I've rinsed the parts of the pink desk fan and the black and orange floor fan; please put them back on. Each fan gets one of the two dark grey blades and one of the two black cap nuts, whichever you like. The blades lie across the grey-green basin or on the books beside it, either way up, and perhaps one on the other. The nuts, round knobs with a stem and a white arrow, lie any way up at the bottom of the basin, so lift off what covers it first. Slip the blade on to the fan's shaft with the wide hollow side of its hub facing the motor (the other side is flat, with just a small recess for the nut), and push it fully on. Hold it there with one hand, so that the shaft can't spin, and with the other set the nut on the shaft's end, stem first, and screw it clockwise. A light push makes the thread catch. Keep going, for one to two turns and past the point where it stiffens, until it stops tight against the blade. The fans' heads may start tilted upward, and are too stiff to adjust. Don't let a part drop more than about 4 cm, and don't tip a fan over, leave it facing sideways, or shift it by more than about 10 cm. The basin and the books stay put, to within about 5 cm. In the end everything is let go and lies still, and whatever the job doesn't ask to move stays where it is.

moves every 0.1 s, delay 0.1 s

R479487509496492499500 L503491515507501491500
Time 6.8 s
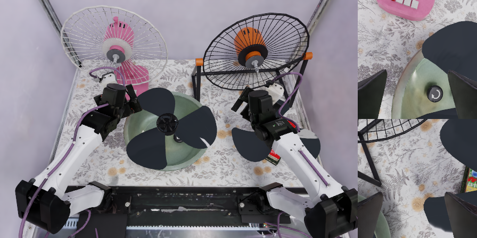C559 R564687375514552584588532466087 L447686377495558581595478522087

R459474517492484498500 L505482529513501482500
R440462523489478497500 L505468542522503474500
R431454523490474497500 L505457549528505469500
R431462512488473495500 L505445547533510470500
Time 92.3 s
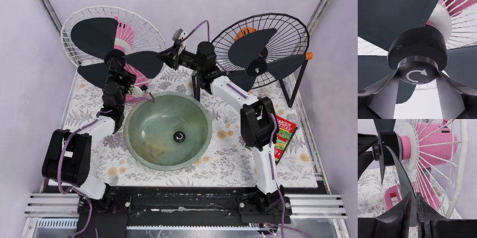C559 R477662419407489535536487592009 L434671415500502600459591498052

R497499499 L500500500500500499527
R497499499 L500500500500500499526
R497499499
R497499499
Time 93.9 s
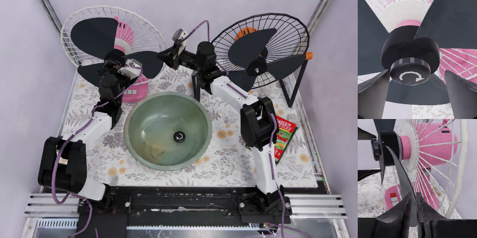C559 R477662419407489535536487592009 L437672415502503600578562496078

R497499499 L502485497501501415500
R497499499 L503484497502501415500
R497499499 L503483497502501416500
R497499499 L503484497502501416500
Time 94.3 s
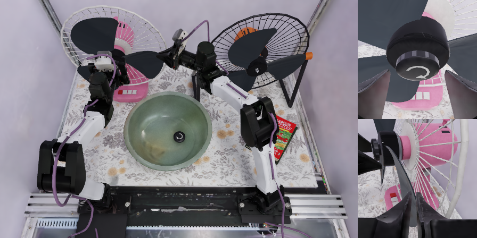C559 R477662419407489535536487592009 L435672415501504600599488499078

R497499499 L504486496502501416500
R497499499 L504489496502501416500
R497499499 L504492496502501416500
R497499499 L503492498502501416500
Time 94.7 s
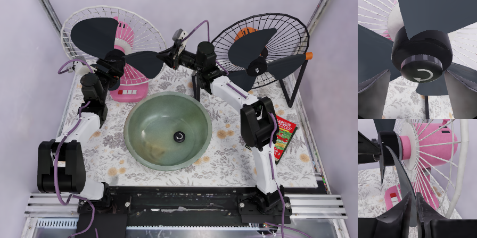C559 R477662419407489535536487592009 L434671415501503600561421502078

R497499499 L502494499502501417500
R497499499 L501496500502500417500
R497499499 L500494499502500439500
R497499499 L498490499503500462500
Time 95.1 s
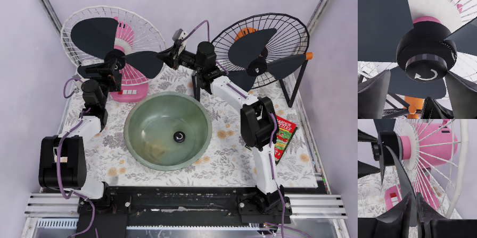C559 R477662419407489535536487592009 L434672415501504600488401504078

R497499499 L497488499504499481500
R497499499 L498490499503499491500
R497499499 L500494499502500496500
R497499499 L499497499
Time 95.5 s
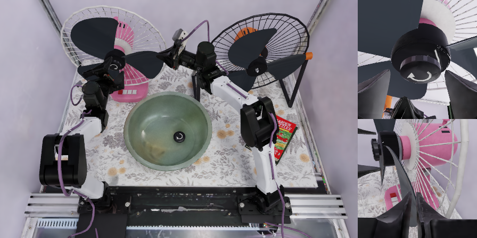C559 R477662419407489535536487592009 L433670415501502600464407502078

R497499499 L499498499
R497499499
R497499499
R497499499
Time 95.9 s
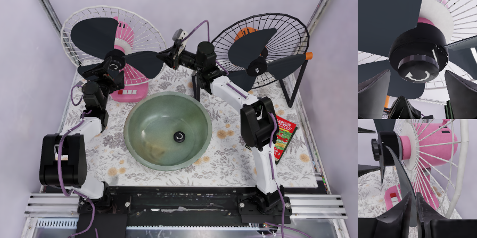C559 R477662419407489535536487592009 L433670415501501600463407501078

R497499498 L499500499500499502460
R497499499 L499500501500499502460
R497499499 L499500501500499502460
R497499499 L500500501500500501460
